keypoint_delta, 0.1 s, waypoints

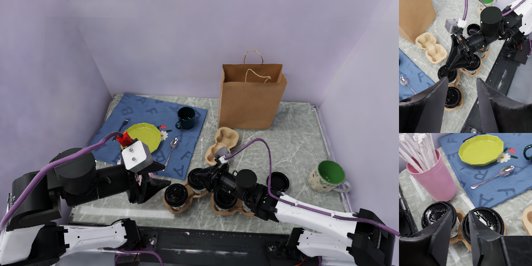R 3 723 318, -81 15 57, 59 22 78, 24. L -86 488 212, 86 31 41, 43 1 -90, 41. Camera 935, 0 83 56, 100 0 0

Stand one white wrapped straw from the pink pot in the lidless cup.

R451475499501471505495469499 L467465485506449515506451505
